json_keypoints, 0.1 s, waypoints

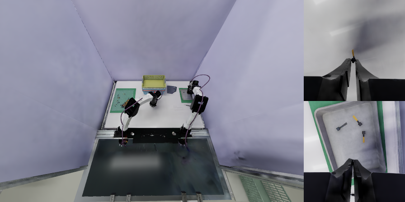R 481 -456 78, 54 -12 -83, -21 -98 0, 4. L 315 -6 35, 22 -6 -97, -31 -95 -1, 7. Camera -169 17 954, 52 -1 -85, -1 -100 1
{"right": {"points": [416.0, -442.2, 178.0, 483.7, -444.3, 78.2, 478.8, -467.8, 78.3]}, "left": {"points": [288.9, 1.4, 151.8, 311.0, -18.6, 34.8, 319.3, 7.1, 35.1]}}

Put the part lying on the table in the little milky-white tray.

{"right": {"points": [415.1, -440.2, 139.4, 478.8, -443.7, 37.3, 474.3, -464.0, 37.2]}, "left": {"points": [287.6, 2.4, 139.9, 310.8, -15.3, 23.0, 317.4, 5.5, 23.2]}}
